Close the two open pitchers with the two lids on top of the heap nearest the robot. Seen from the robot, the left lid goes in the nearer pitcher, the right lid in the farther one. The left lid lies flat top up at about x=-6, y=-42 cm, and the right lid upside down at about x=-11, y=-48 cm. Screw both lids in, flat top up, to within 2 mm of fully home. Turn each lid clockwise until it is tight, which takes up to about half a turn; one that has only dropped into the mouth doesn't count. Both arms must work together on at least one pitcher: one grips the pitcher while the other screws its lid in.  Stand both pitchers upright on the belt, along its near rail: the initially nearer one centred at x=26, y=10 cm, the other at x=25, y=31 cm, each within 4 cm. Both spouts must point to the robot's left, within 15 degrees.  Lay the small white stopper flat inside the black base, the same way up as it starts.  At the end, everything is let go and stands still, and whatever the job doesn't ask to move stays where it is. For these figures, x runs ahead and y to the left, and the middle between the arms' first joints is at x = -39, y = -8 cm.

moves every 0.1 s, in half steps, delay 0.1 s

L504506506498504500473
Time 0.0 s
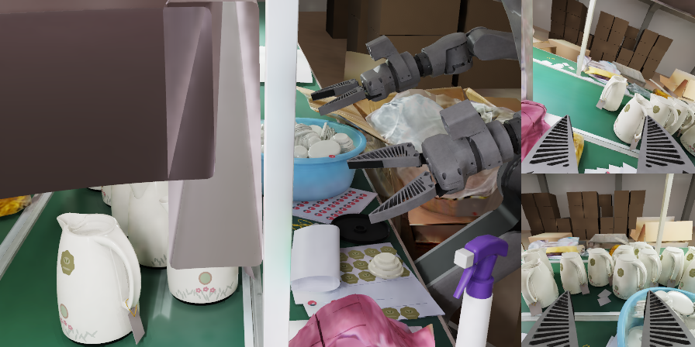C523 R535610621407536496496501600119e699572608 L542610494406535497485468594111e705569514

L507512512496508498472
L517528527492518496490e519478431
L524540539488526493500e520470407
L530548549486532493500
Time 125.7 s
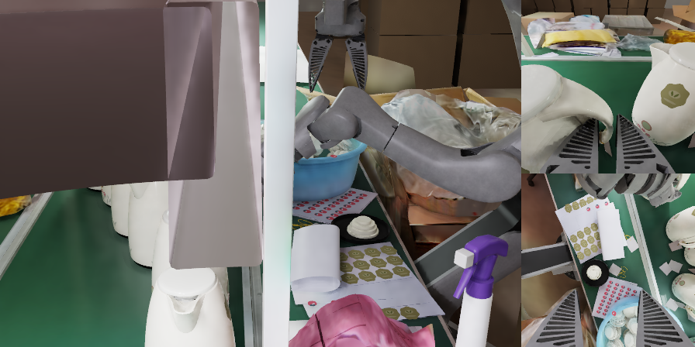C523 R543595588499600502403499525098e580473645 L466649532425565493492502600029e601606496

L544466504502504502500
L556460508502506504500
L548470504e542516506
L548472502502510504500e547514488
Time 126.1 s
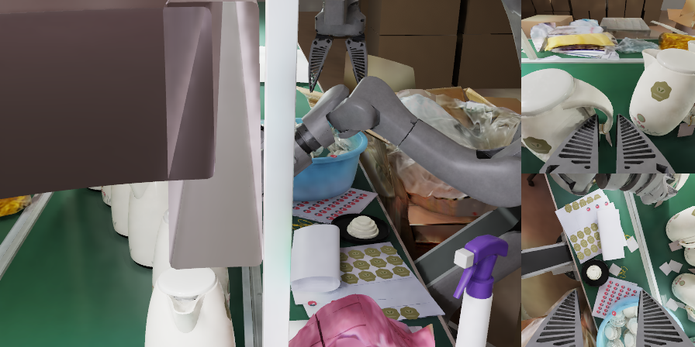C523 R543595588499600502403499525098e580473645 L475642532423564495495502600029e608609494

L548468500502516506500
L540480496500512506500
L534486498500514506500
L532486499502516508500
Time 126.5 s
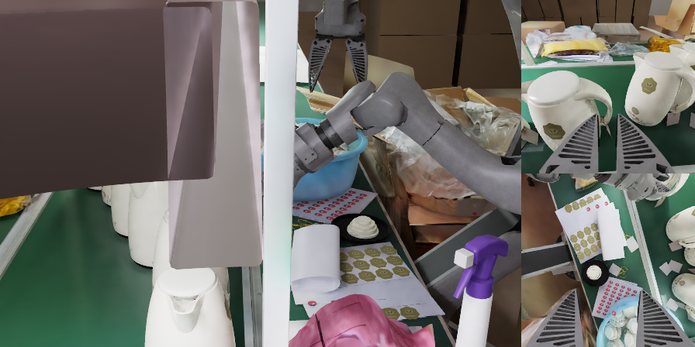C523 R543595588499600502403499525098e580473645 L484637532420560504506501600029e617609487

L528486493502516508500
L522492497502512504500
L518494497500510504500
L514492501502510506500e517478443
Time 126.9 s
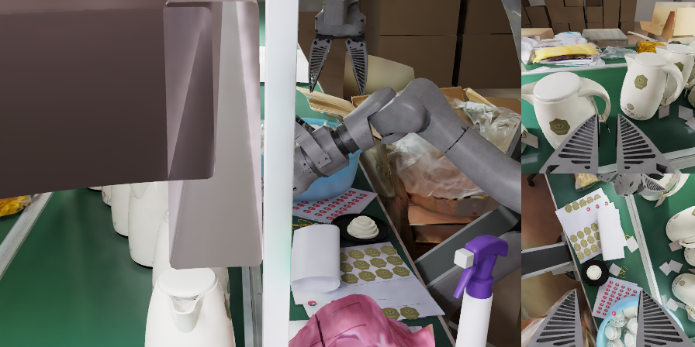C523 R543595588499600502403499525098e580473645 L488635531419557512515501599029e622607477

L512494499502508504500e512476444
L510494494500506504500
L510492498500506504500
L506494502
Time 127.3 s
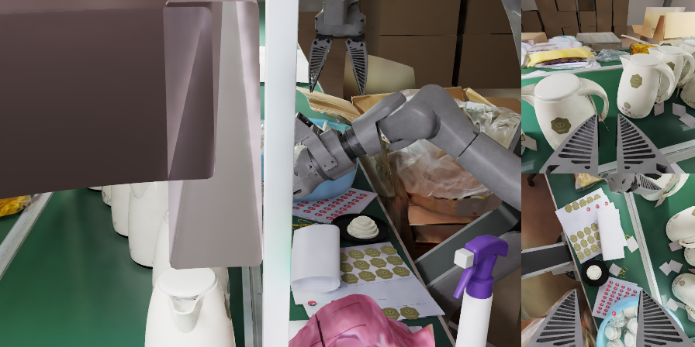C523 R543595588499600502403499525098e580473645 L490634531418555515519501598029e625604469

L506494500502504502500
L508492502502506504500e513482471
L506496502502506504500e509486476
L504498504
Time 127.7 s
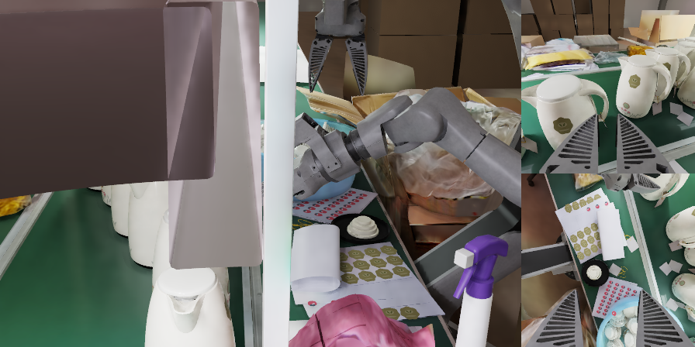C523 R543595588499600502403499525098e580473645 L491634531418554518522501598029e626602466

hold
L498496502
L498496502
L498496502
